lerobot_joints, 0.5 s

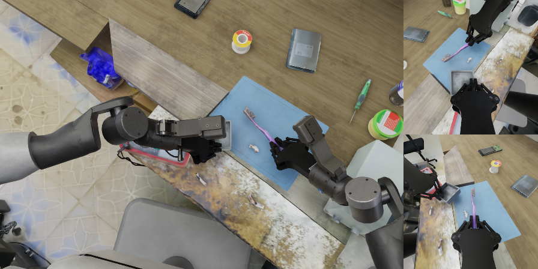R joints 4 65 -27 -113 46 30 22, 394 -169 63, 44 62 -65, 78 -62 -6, 9. L joints -40 42 66 -111 -39 42 -22, 350 -39 63, 17 -70 -70, -97 -24 1, 4. Camera 154 -49 960, 24 6 -97, 24 -97 0
{"right_j1.pos": 3.7, "right_j2.pos": 64.8, "right_j3.pos": -27.3, "right_j4.pos": -112.5, "right_j5.pos": 45.9, "right_j6.pos": 29.7, "right_j7.pos": 22.0, "right_grip.pos": 12, "left_j1.pos": -39.7, "left_j2.pos": 41.8, "left_j3.pos": 66.1, "left_j4.pos": -110.9, "left_j5.pos": -38.8, "left_j6.pos": 42.4, "left_j7.pos": -21.6, "left_grip.pos": 5}

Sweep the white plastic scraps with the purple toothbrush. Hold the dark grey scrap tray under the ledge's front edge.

{"right_j1.pos": -6.2, "right_j2.pos": 71.9, "right_j3.pos": -25.1, "right_j4.pos": -122.6, "right_j5.pos": 47.5, "right_j6.pos": 25.7, "right_j7.pos": 16.5, "right_grip.pos": 0, "left_j1.pos": -48.2, "left_j2.pos": 46.4, "left_j3.pos": 76.6, "left_j4.pos": -110.7, "left_j5.pos": -27.9, "left_j6.pos": 27.2, "left_j7.pos": -45.7, "left_grip.pos": 0}
